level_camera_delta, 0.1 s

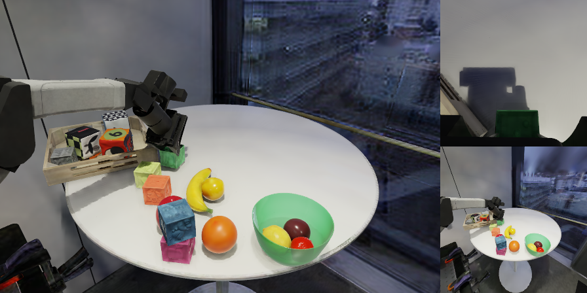R -146 405 711, 23 75 62, 93 1 -36, 41. Camera 455, 0 48 88, 100 0 0

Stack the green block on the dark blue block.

R506413485509508494487
